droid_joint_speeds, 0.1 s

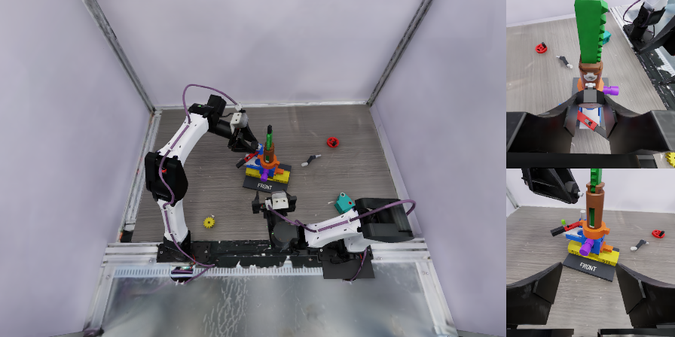R joints 91 85 30 59 85 -6, 165 -29 188, 100 10 0, 10 -99 2, 88. L joints -19 113 104 -65 73 73, 336 28 231, -24 -93 -28, -97 25 1, 40. Camera -164 11 956, 49 2 -87, -1 -100 -3

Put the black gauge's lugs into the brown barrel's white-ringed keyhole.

[0.00, 0.00, 0.00, 0.00, 0.00, 0.01, 0.00, -0.04, 0.06, 0.06, -0.05, 0.03, 0.09, 1.00]
